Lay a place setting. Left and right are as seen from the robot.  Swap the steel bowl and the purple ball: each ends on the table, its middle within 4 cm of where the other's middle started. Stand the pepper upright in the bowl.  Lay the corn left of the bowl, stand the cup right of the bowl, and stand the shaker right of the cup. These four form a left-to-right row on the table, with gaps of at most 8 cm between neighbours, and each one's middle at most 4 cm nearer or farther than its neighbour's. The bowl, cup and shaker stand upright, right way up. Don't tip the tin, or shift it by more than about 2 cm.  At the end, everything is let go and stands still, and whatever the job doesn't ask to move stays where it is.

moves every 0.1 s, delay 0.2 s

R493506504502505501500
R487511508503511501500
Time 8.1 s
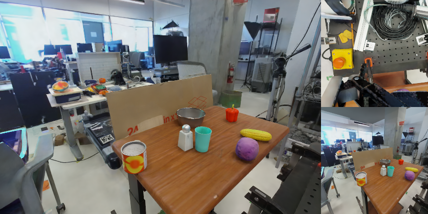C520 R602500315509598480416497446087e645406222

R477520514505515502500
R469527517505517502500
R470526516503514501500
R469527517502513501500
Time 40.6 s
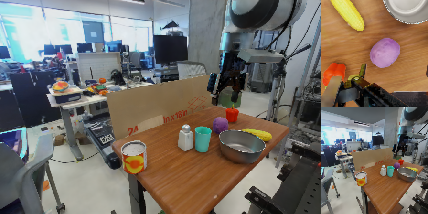C520 R550546378495600501410496456088e603408299

R505509506499502495500
R505508506499502495500
R503508505499502496500
R502506504499501497500
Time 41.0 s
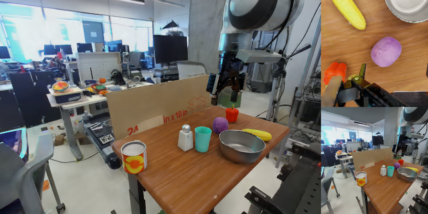C520 R551547379498600501410498456088e602409300

R501503503
hold
hold
R500498499
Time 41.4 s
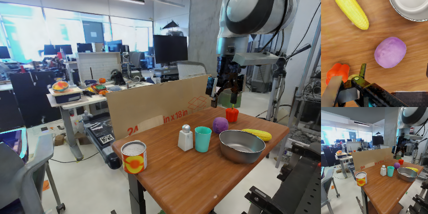C520 R551549380500600500410500457088e601410302

R500498498
R500499498
R501499498
R501499498
R501499498
R501499498
R501499498
R501506498
R500513498
R500527498
R499540500
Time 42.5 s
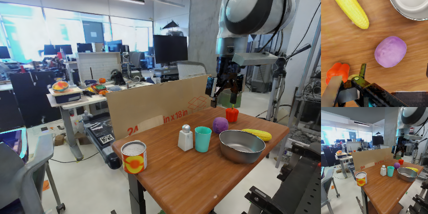C520 R551549380501600500410500457088e600411303

R498545503
R497546505
R497539506
R496531508
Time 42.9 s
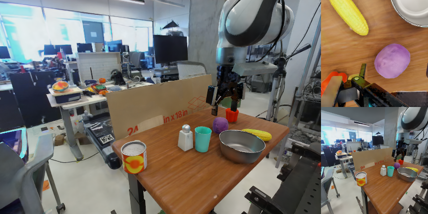C520 R552559378501600498410500457088e599414306

R495521509503501501500
R494515510503501501500
R494510510503501501500
R494507509503500502500
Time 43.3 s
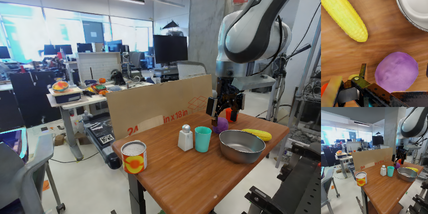C520 R553566378502600498410501457088e597418309

R495506509503500502500
R495506509
R496506508502500501460
R496506508502500501460
